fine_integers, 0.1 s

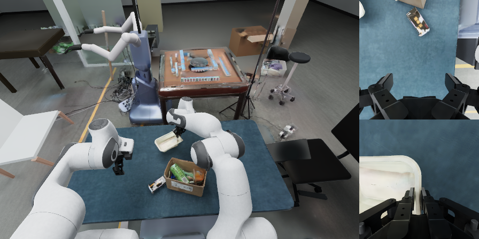R 679 -42 95, -11 19 -97, 47 -85 -22, 10. L 338 243 318, 3 0 -100, -100 1 -3, 85. Camera -89 -46 1090, 68 -1 -73, -5 -100 -3
67885,-4165,9538,-28297,-7333,838,1032,33833,24257,31819,-21996,22121,-384,8492

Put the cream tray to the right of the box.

67745,-4569,9556,-28222,-7674,873,45,33833,24257,31819,-21996,22121,-384,8492
